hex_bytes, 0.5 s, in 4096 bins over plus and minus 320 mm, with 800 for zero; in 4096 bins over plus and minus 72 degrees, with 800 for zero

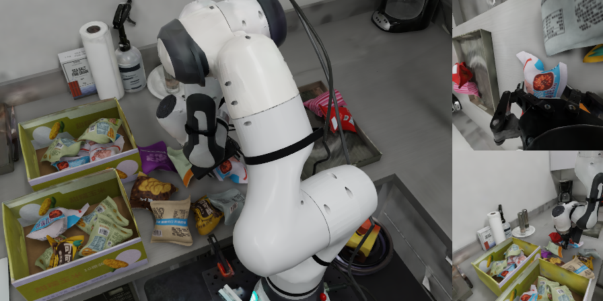R -10 1076 844, 44 89 13, -82 45 -35, 87. Camera 1103, -1 76 65, 100 1 0

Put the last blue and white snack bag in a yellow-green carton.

7FF8017FC80080080000C
